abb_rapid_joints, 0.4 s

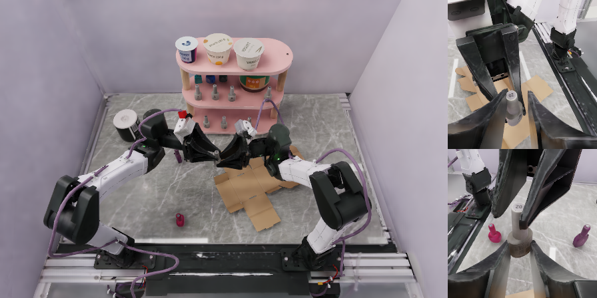R joints 25 95 45 59 -76 11, 253 -2 224, -21 98 4, 98 21 -3, 25. L joints -27 85 54 30 76 0, 248 9 273, -21 -98 0, -98 21 2, 25. Camera -187 -25 966, 54 1 -84, 1 -100 0
T_ROB_R: MoveAbsJ [25.0,94.5,45.5,58.7,-76.0,11.3], vmax, fine, tool0;
T_ROB_R: g_MoveTo 25.3;
T_ROB_L: MoveAbsJ [-26.7,84.9,54.2,29.8,76.0,-0.4], vmax, fine, tool0;
T_ROB_L: g_MoveTo 25.4;

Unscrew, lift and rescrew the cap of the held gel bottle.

T_ROB_R: MoveAbsJ [25.0,94.5,45.5,59.1,-76.0,11.3], vmax, fine, tool0;
T_ROB_R: g_MoveTo 0.0;
T_ROB_L: MoveAbsJ [-26.6,86.0,54.4,30.3,75.9,-0.7], vmax, fine, tool0;
T_ROB_L: g_MoveTo 25.8;
